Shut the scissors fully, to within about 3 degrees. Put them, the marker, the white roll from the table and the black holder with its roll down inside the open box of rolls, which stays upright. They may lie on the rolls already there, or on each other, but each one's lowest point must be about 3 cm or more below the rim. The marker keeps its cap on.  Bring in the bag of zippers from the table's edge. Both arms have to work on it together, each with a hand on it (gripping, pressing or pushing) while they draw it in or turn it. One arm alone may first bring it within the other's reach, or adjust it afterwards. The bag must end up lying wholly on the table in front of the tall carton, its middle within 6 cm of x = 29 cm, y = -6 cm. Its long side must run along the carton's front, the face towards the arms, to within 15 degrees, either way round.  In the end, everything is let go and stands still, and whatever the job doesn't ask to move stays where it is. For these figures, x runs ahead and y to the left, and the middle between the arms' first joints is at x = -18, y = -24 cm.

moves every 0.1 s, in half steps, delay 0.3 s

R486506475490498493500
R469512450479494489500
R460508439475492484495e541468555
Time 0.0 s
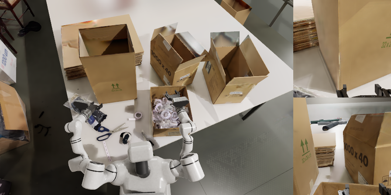C559 R539762422479529593598503521062e558778311 L403789412517559579598500479062e400768302

R464508440473492484495e547452573
R481502455477494482500
R484498469481494487500
R480500471483494491500
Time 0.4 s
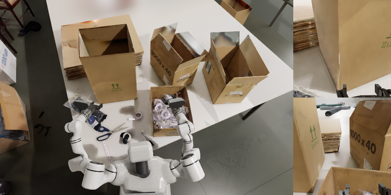C559 R532766410478548585597499525058e561774318 L403789412517559579598500479062e400768302

R482502471483496491500e507454553
R475506458479494489495e502446556
R469508448477492482495
R464508442481492483495
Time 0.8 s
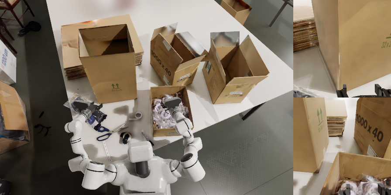C559 R528767403480561576596497528058e562764331 L403789412517559579598500479062e400768302

R462508441485492487500
R466506442485490487500
R474504444485490483500e523400544
R471504446485492483495
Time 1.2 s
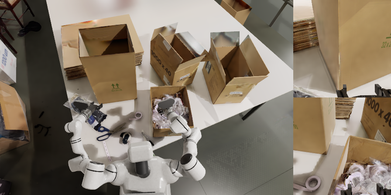C559 R520770391482574565594493534052e561752341 L403789412517559579598500479062e400768302

R467504446487492485495
R466506442483492485494e466430526
R466506442479490485500
R464504444477490486500
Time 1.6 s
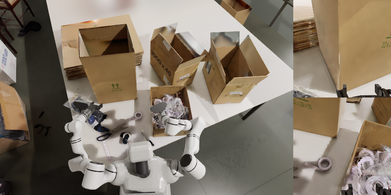C559 R513773378487583554591488540047e561736348 L403789412517559579598500479062e400768302

R464510440477492486500e447456511
R464512438477492484495
R460512437475492484495
R462520439473492484494
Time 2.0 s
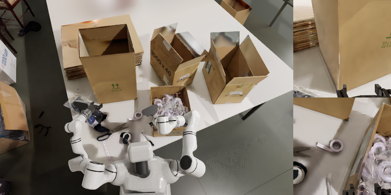C559 R507775366494592539587486547044e551727352 L403789412517559579598500479062e400768302

R466526440473492484500e458470497
R470538444473492484500e466472498
R471540454475494486500
R482526473484496493500
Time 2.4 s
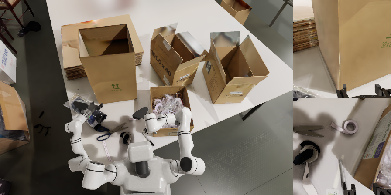C559 R500780353504598520582486555037e540723352 L403789412517559579598500479062e400768302

R485530479486496493495
R489536481485496491495e488488497
R489538479485496491500e488484497
R491518491492498497500
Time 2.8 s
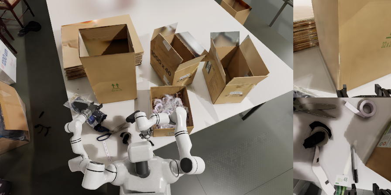C559 R496786347510599508579487559035e535721351 L403789412517559579598500479062e400768302

R493516491494498498500
R495518490492498495500
R495518490492498495500e490494497
R495516492494498498500e492488497
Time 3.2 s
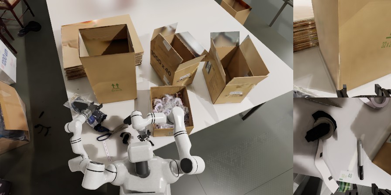C559 R494792344515599500577488562033e533720351 L403789412517559579598500479062e400768302

R494512496496500498500
R496512496496500498500
R494512494494498498500
R494510494
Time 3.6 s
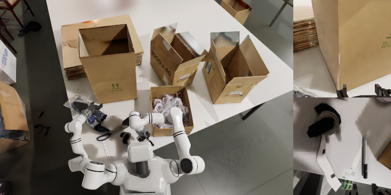C559 R494795343518598496577489563033e531720350 L403789412517559579598500479062e400768302

R496506496
hold
hold
hold
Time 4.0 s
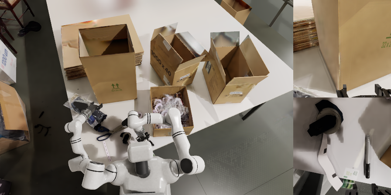C559 R493797341519598494576490564033e530721350 L403789412517559579598500479062e400768302

R501524518494498504500
R502548536489498509500
R505558542489502511500
R503558540489500511500
R501560540489500511500
R501558540489500511500
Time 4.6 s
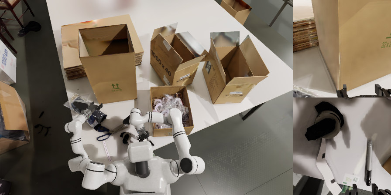C559 R493805347513598489574498567033e533725350 L403789412517559579598500479062e400768302

R504562532491500507500
R502568524494502506500
R499554512494502504500
R500528504498502502484
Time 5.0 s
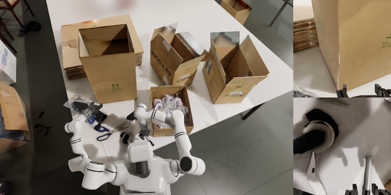C559 R493817356506598482573507568033e536732350 L403789412517559579598500479062e400768302

R500512498500500502484
R500504498500498500473
R500502500500500500481
R500500500500500500490
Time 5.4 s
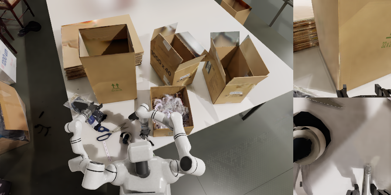C559 R493824357504598480573510567019e536736349 L403789412517559579598500479062e400768302

R500500500500500500490
R500500500500500500490
R502458500
R500418500500502500490
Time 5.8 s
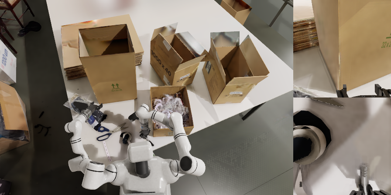C559 R493824357504598480573510567010e536734349 L403789412517559579598500479062e400768302

R500390504502506500490
R502382504504508500491
R502426504e506472504
R502476504e500498500
R504502498
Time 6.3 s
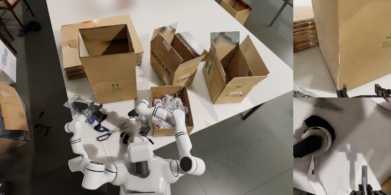C559 R493805357503598481576510564010e538728351 L403789412517559579598500479062e400768302

hold
hold
hold
R502450500500504500491
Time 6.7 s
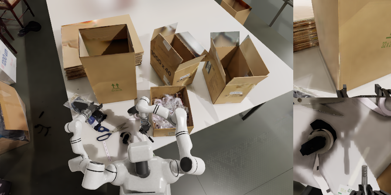C559 R493802357503598482576510564010e538723351 L403789412517559579598500479062e400768302

R500402500502506500490
R505386512506508502491
R515396521506510502491
R530424536504510500491
R539446545504512500491
R547470549504512500491
